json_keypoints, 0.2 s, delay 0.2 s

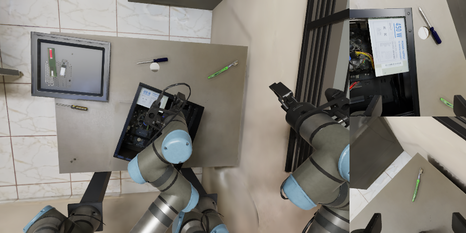R 661 -392 500, 38 -11 -92, -68 -71 -20, 87. L 599 -75 310, 25 -8 -96, 88 -39 26, 88. Camera 684 49 1058, -16 -18 -97, 4 -98 18
{"right": {"points": [615.3, -378.6, 610.0, 697.1, -353.6, 510.2, 624.1, -429.4, 489.1]}, "left": {"points": [568.6, -65.3, 425.4, 646.1, -96.6, 323.9, 551.4, -54.2, 295.5]}}

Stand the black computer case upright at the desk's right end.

{"right": {"points": [578.4, -369.1, 654.1, 664.0, -345.1, 557.2, 593.9, -423.7, 535.4]}, "left": {"points": [568.8, -98.1, 397.3, 646.5, -124.5, 294.5, 548.2, -90.0, 267.6]}}
